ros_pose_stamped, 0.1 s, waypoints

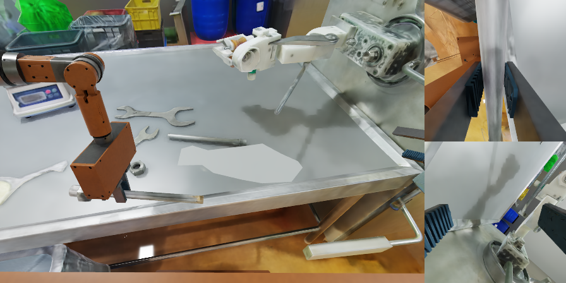R 418 -503 178, 79 37 -48, 15 65 74, 88. L 309 223 115, -22 1 -98, 98 -4 -22, 19. Base. Camera 60 -1 567, 69 0 -73, 0 -100 0
right_pose: {position: {x: 0.4180, y: -0.5032, z: 0.1782}, orientation: {x: 0.245, y: 0.826, z: 0.338, w: 0.379}}
right_gripper: {position: 0.0880}
left_pose: {position: {x: 0.3087, y: 0.2230, z: 0.1146}, orientation: {x: -0.717, y: -0.688, z: 0.074, w: 0.079}}
left_gripper: {position: 0.0194}
base: {forward: 0.0000, left: 0.0000, turn_left: 0.000}

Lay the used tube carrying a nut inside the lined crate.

right_pose: {position: {x: 0.4180, y: -0.5031, z: 0.1785}, orientation: {x: 0.245, y: 0.825, z: 0.338, w: 0.380}}
left_pose: {position: {x: 0.2999, y: 0.2342, z: 0.1354}, orientation: {x: -0.736, y: -0.669, z: 0.073, w: 0.082}}
left_gripper: {position: 0.0000}
base: {forward: 0.0000, left: -0.0003, turn_left: 0.001}
